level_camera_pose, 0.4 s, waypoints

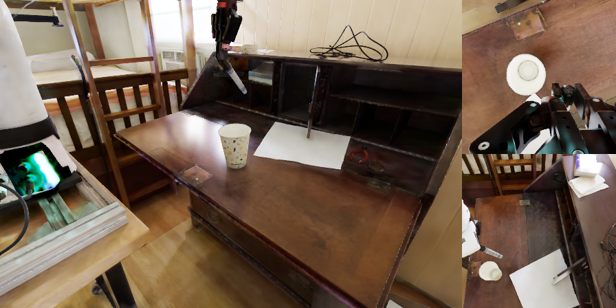R -25 51 613, -15 99 -2, -40 -5 91, 20. Camera 344, -1 48 88, 100 1 0
R494513403485599498460495591020

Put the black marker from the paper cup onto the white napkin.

R500495445514597519441493581000
